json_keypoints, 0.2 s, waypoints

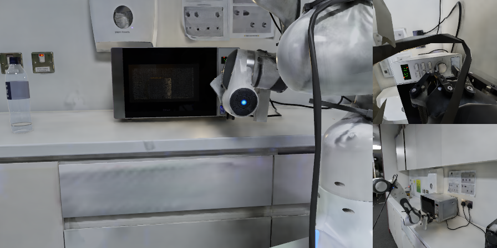R 683 -183 81, 90 -42 -8, -3 14 -99, 46. Camera -352 425 214, 90 -39 -18, -40 -92 -1
{"arm": {"points": [574.1, -133.1, 91.4, 683.7, -187.7, 114.1, 681.7, -178.7, 48.4]}}

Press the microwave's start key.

{"arm": {"points": [546.9, -135.2, 116.3, 654.0, -190.8, 120.2, 653.6, -187.4, 94.8]}}
